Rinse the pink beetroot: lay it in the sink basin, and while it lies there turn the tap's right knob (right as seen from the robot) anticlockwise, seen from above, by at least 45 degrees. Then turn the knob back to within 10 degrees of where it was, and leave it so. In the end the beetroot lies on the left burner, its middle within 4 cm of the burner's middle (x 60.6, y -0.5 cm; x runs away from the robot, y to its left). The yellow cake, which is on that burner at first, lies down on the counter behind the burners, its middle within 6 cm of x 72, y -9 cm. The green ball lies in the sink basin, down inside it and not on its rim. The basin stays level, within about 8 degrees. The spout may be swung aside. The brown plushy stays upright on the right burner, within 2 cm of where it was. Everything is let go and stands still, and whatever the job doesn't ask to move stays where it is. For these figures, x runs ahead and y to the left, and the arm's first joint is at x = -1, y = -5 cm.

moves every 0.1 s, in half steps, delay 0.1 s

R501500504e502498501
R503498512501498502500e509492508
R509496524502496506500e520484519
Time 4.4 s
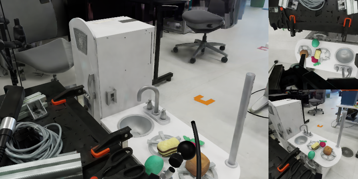C528 R450524401522596485442525578087e365431319

R517494543504492507500e535472534
R525492564505488511500e554460549
R536492581509486516500e571450567
R549494596510486520500e590444582
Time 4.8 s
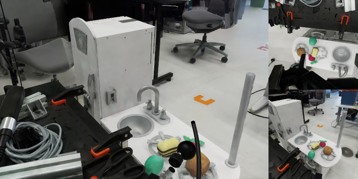C528 R452524406521597487439523576087e368429322

R562500607511486522500e608444598
R578508617512486526500e626446611
R592520623514486525500e643454619
R608532629516486527500e659464625
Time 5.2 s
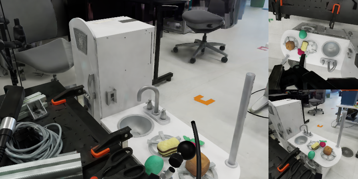C528 R459524420514599494432514572087e380423332

R623546629516486527500e673480629
R639562626517488524500e683498630
R654578622519490524500e691518628
R666598612519492522500e696540624
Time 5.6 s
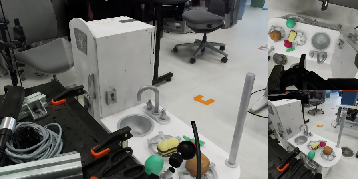C528 R476530436505600503426502567087e402419348

R675618599518492518500e697562620
R679638588517494514500e695584612
R682656574518496511500e693604598
R681672556517496510500e685624586
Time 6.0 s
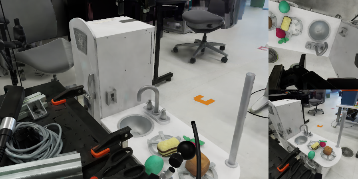C528 R500547446498599510424491565087e428426364

R677686536516498506500e674640575
R671696517514498504500e661654561
R660704499513500501500e646666549
R647706484510500499500e628672538
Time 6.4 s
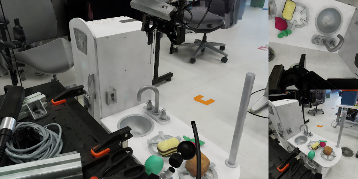C528 R523574448495599516424486564087e451444374

R633708470509500495500e610674528
R617702460507500494500e593674519
R601694452505498494500e576670511
R587682450504498493500e561662503
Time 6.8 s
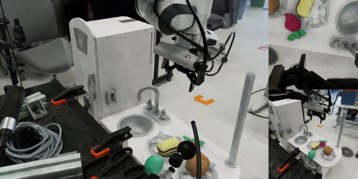C528 R540605439496598517424486564087e467466378

R575666449504498493500e548652499
R561648451504498493500e534638494
R550626456502498493500e525622493
R542604465502498493500e517602493
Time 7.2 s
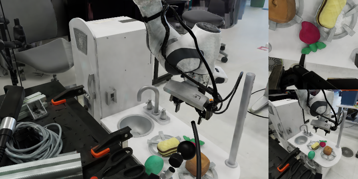C528 R547631429497599517424487563087e475486377

R536578475502498493500e511580495
R532550487502498493500e505558496
R529526498503498495500e502536499
R524508503503500495500
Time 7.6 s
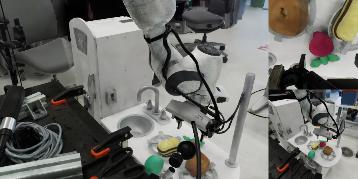C528 R549643424499599516423489563087e476497376

R523500506
R518498505
R516500504
R513502502
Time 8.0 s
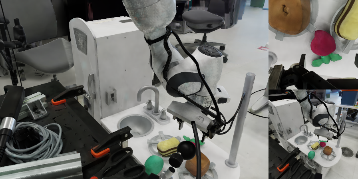C528 R550643424500599516423489563087e477498376

R511502501
R509504502
R504502501
R502502501
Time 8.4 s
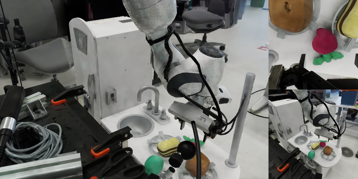C528 R552643424500599517423489563087e477499376

hold
hold
hold
hold
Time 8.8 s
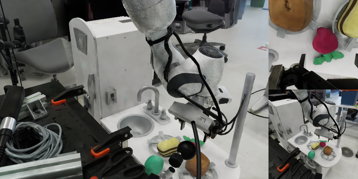C528 R552644424501599517423490562087e476500377

hold
R499526502499498502500
R497546505497498505500
R496562507495496506500
R495552506495498506500
R498546507495498506500
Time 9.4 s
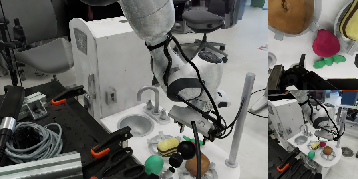C528 R552649425500599516422490562087e476504377

R499538504493498506500
R501532504494498508500
R501530502494500508500
R501526502495500506500
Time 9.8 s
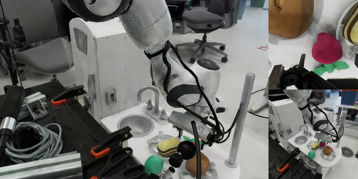C528 R551654426499599515421490560087e475511379

R500524500495502506500
R499524498493502506500
R499522498493502506500
R499520498493502506500
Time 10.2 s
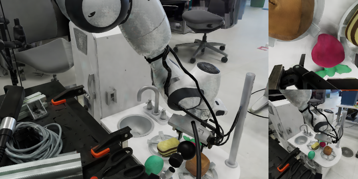C528 R551658427498599514421490560087e474516379

R499514496495502506500
R498508494495502506500
R498504492495502506500
R498500492495502506500
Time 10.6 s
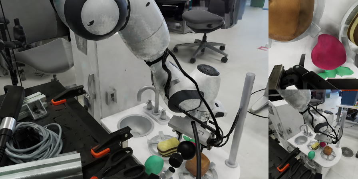C528 R552660427498599514421490560087e473519379

R498500492495502506500
R497500490495502506500
R499500490495502504500
R500502492
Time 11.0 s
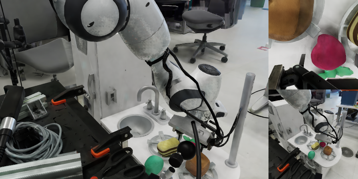C528 R551660427496599513421489560087e473520379

R498502494
hold
hold
hold
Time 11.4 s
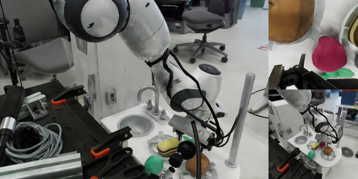C528 R551660426496599511421490561087e473520379

hold
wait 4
R501498502502500499460
R501498502502500499460
R501498502502500499460
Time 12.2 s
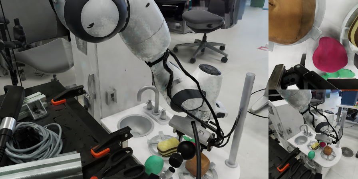C528 R551660426496599511421490561080e473520379

R499498502502500499460
R499498504502500499460
R499498504500500500460
R501498502500500500460
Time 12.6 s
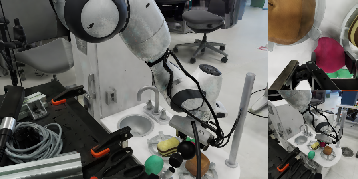C528 R551660426496599512422489561054e473520379

R501498502500500500460
R500498500500500500460
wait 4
R488468493
R473438485
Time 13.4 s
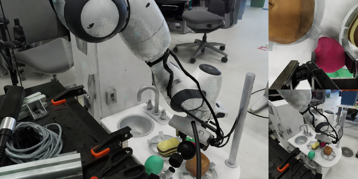C528 R551660426496599512422489561054e473519379

R469394486
R468360489498500501490
R449354513496500499490
R433362534
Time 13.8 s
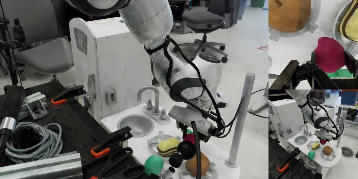C528 R551648427498599512421491561054e474506380

R410412547
R397458548494502500490
R398494544495504497490
R428508519495504497490
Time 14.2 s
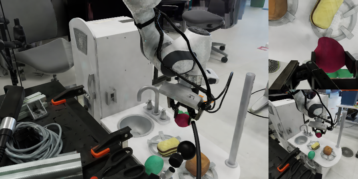C528 R541634437497599512420491560054e471490385

R437512514494506495490
R440512515494506495490
R434512525494506495490
R447508519496506495490
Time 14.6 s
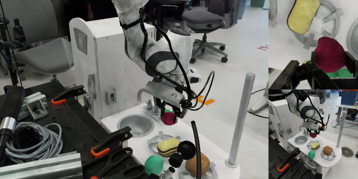C528 R530637443498599510420492560053e468488390

R445508524496506495490
R443510525496506495490
R436512529496506495490
R450508521496506495490
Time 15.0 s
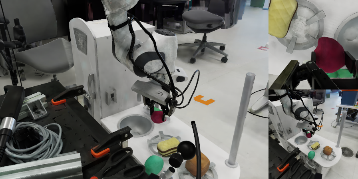C528 R520640449498600510420493560053e464488395

R448512523496506495490
R447516526496506493490
R440522530496506493490
R454520522496506493490
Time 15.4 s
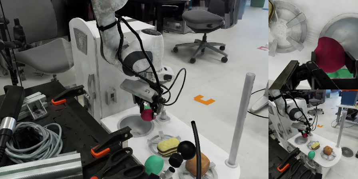C528 R511641455499600509420494560053e459488400

R456536521496506493490
R461550522496508493490
R459564524498508492490
R475556520498506494490
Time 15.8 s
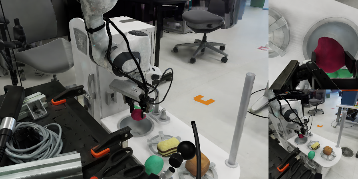C528 R501645460500600507420496560053e454490405

R487570518500506492490
R500578515500506492490
R508584512500506492490
R510582512500506492490
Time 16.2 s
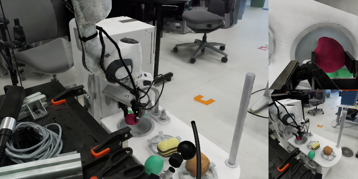C528 R495653462501600506421497561053e450497409

R514574511500506492490
R517564510500504494490
R519554509502504493490
R519546507502504493490
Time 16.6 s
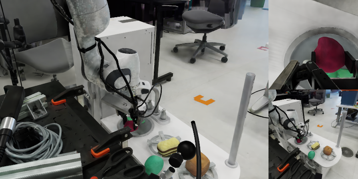C528 R494662463502600505421498561053e449506409

R518540505500504494490
R518536505501504496490
R516532504501504496490
R513532502501504496490
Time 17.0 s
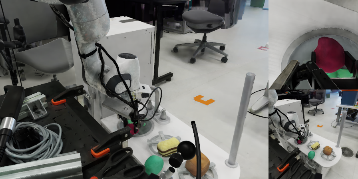C528 R495667464502600505421498561053e449511409

R513530501499504496490
R513526501499504496490
R513520501499504496490
R513516501
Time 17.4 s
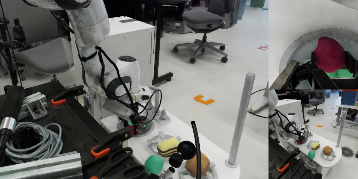C528 R495669464503600506421499561053e448514409

R510512499
R510512499
R510510497
R506510498
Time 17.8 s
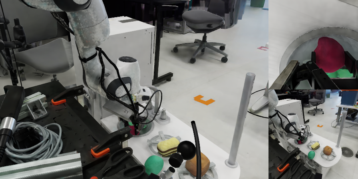C528 R496670464503600506421499562053e448515409

R502508499
R500504500
hold
hold
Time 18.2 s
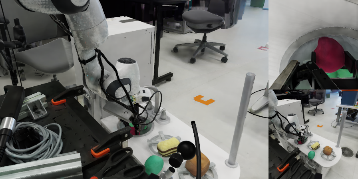C528 R496671464505600505422500562053e447517409

hold
hold
hold
hold
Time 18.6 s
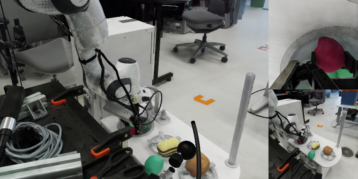C528 R497671464505600505422500562053e447517409

R499498498501500502518
R499498498501500502518
R499498498501500502518
R499498498500500500512
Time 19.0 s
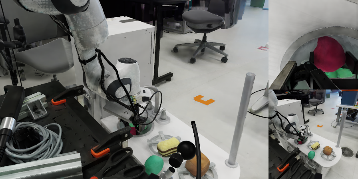C528 R497671464504600505422500562063e447517409

hold
hold
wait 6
R495472489
R490446480
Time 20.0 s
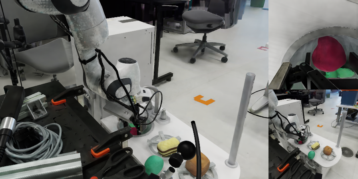C528 R497671464504600505422500563071e447516409

R501410483513508501500
R511382488523516502500
R536372494532520503500
R555370497536522502500
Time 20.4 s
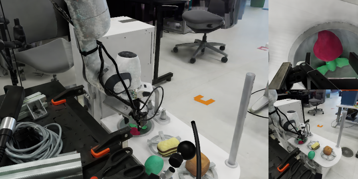C528 R498661464505599511426496567071e451506408

R571394502535520500500
R577422507530518497500
R577446513528516496500
R554470514522510496500
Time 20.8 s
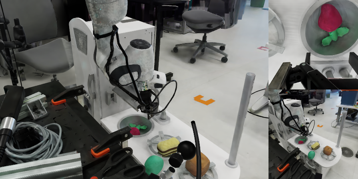C528 R510645464506596527434483573071e463495397

R550494523521510494500
R555512530521510492500
R560524535520510490500
R559532533518510491500
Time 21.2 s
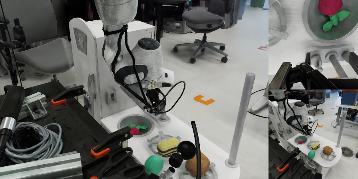C528 R517642466507593536438476575071e468496391

R547532526514508492500
R538534522510504491500
R529536523506502492500
R526536524506500492500
